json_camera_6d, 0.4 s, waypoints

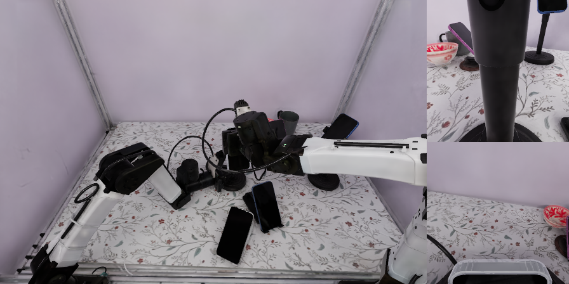R 71 -25 675, -21 -31 93, 97 -16 17, 76. L 77 106 826, 91 -25 32, 41 57 -71, 16. Camera 668, -2 -76 -64
{"right": {"position": [0.071, -0.025, 0.675], "rotation": [-0.094, -0.937, -0.336, 0.973, -0.158, 0.169], "gripper": 0.076}, "left": {"position": [0.077, 0.106, 0.826], "rotation": [0.002, -0.780, -0.626, 0.407, 0.572, -0.712], "gripper": 0.016}}

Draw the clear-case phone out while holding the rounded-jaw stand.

{"right": {"position": [0.063, -0.032, 0.657], "rotation": [0.022, -0.890, -0.454, 0.948, -0.125, 0.292], "gripper": 0.060}, "left": {"position": [0.072, 0.107, 0.834], "rotation": [0.035, -0.786, -0.617, 0.406, 0.576, -0.710], "gripper": 0.000}}
